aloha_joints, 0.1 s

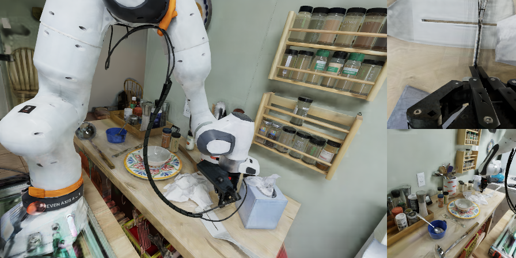R joints -32 14 1 -139 5 158 -24, 437 -260 32, 6 -2 -100, 20 98 -1, 5. Camera -77 -514 521, 69 62 -37, 71 -68 18
[-0.555, 0.249, 0.026, -2.427, 0.079, 2.757, -0.421, 0.06]

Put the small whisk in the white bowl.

[-0.558, 0.057, 0.015, -2.469, 0.069, 2.596, -0.419, 0.00]
